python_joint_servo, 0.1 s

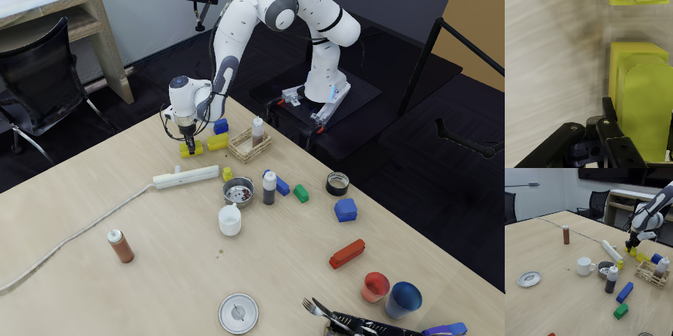R joints -7 49 -8 -103 13 153 -3, 610 -167 27, 1 0 -100, 38 93 1, 32. Camera 1091 795 1122, -42 -49 -76, -76 65 0
arm.servo_j([-0.129, 0.856, -0.138, -1.806, 0.227, 2.674, -0.056])
arm.gripper.move(0.032)

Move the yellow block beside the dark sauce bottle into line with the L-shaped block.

arm.servo_j([-0.125, 0.823, -0.145, -1.797, 0.216, 2.632, -0.061])
arm.gripper.move(0.000)
